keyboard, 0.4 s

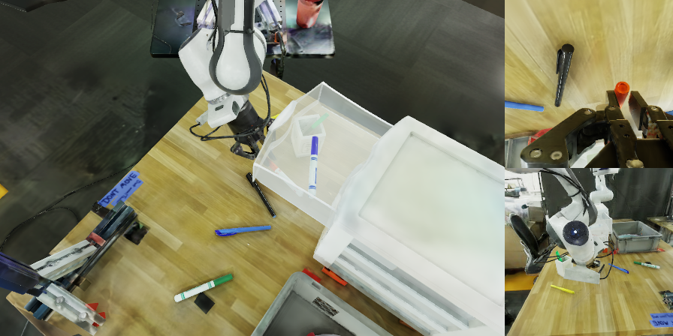R 46 842 459, 50 77 -40, 74 -13 66, 13. Camera 906, 1 89 46, 100 -1 0

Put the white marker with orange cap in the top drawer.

> r1 x13
